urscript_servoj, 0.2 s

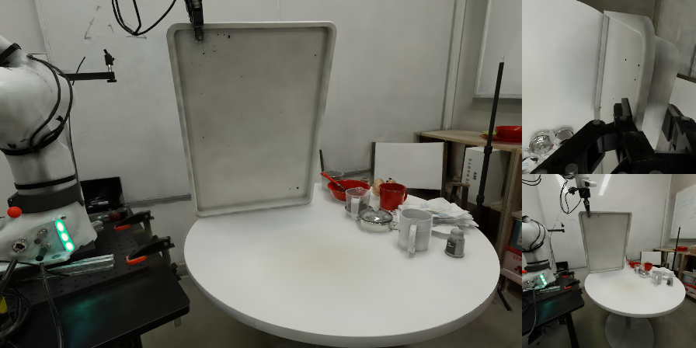R joints -29 -39 10 -131 31 96 -7, 389 2 586, 21 36 -91, 23 89 41, 31. Camera 63 -800 459, 50 82 -28, 84 -53 -5
servoj([-0.5134, -0.6832, 0.1714, -2.2862, 0.5435, 1.6750, -0.1207])
rq_move(166)

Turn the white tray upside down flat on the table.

servoj([-0.5107, -0.6919, 0.1717, -2.2919, 0.5660, 1.6987, -0.1112])
rq_move(254)
